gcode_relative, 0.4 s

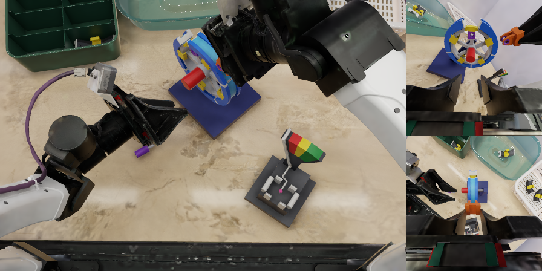R 325 -40 281, 48 46 -75, 69 -73 0, 37. L 298 64 150, 68 -73 -4, -53 -53 67, 50. Camera -2 -2 848, 33 1 -94, 1 -100 -1

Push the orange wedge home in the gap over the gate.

T1 G91 G1 X-0.2 Y-0.1 Z-0.6 A-0.2 B0.0 C0.0 S23.6
T2 G91 G1 X8.0 Y1.2 Z-6.4 A0.3 B1.2 C0.8 S50.5
